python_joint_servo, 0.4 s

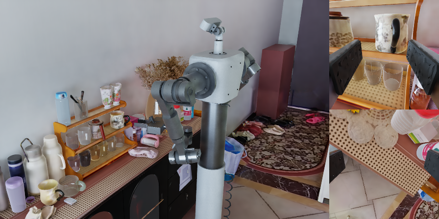R joints 134 -61 -91 -115 43 139 -19, 401 -425 215, 26 2 -96, 62 -77 15, 94. L joints -82 -109 160 -73 104 90 -91, 470 93 203, 95 32 0, 32 -95 0, 51. Camera -710 1446 944, 55 -76 -34, -81 -59 0
right.servo_j([2.342, -1.069, -1.587, -2.009, 0.751, 2.422, -0.331])
right.gripper.move(0.094)
left.servo_j([-1.438, -1.908, 2.801, -1.273, 1.808, 1.570, -1.589])
left.gripper.move(0.051)

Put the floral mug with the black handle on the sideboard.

right.servo_j([2.341, -1.065, -1.585, -2.010, 0.754, 2.424, -0.333])
left.servo_j([-1.493, -1.962, 2.694, -1.210, 1.809, 1.488, -1.604])
left.gripper.move(0.040)
